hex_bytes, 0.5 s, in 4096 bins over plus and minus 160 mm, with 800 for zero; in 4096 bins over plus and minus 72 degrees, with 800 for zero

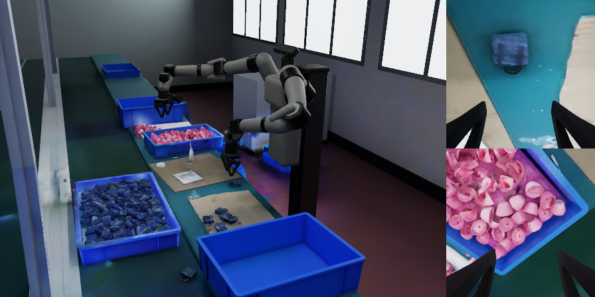R -312 599 2179, 0 100 0, -36 1 -93, 60. L 29 741 1738, -6 100 -2, 25 -1 -97, 62. Camera 817, 0 34 94, 100 0 0

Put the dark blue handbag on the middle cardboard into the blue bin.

80080080080080080053494C78987F81B83B81C4D0
